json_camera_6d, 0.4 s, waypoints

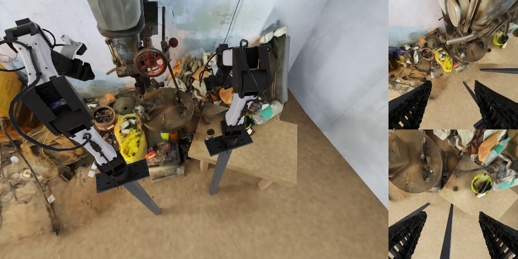R 115 -209 971, -10 31 95, 96 -21 17, 94. L -435 -216 737, 13 6 99, 96 25 -14, 77. Camera 1240, 0 -54 -84
{"right": {"position": [0.115, -0.209, 0.971], "rotation": [-0.250, -0.928, 0.275, 0.963, -0.208, 0.172], "gripper": 0.094}, "left": {"position": [-0.435, -0.216, 0.737], "rotation": [0.260, -0.965, 0.020, 0.957, 0.255, -0.141], "gripper": 0.077}}

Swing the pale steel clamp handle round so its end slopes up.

{"right": {"position": [0.115, -0.184, 1.022], "rotation": [-0.233, -0.924, 0.304, 0.969, -0.196, 0.149], "gripper": 0.094}, "left": {"position": [-0.432, -0.227, 0.756], "rotation": [0.389, -0.916, -0.097, 0.890, 0.401, -0.219], "gripper": 0.070}}
